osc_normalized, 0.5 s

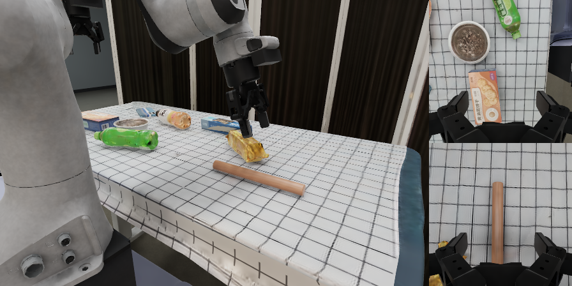R 380 -386 136, 2 -33 -94, -100 -7 0, 85. L 331 254 295, 0 -3 -100, -100 -3 0, 85. Camera -121 -656 310, 74 58 -35, 62 -79 0

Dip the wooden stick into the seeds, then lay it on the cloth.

[0.004, -0.001, 0.003, 0.000, 0.000, 0.000, -1.00, 0.000, 0.000, 0.000, 0.000, 0.000, 0.000, -1.00]
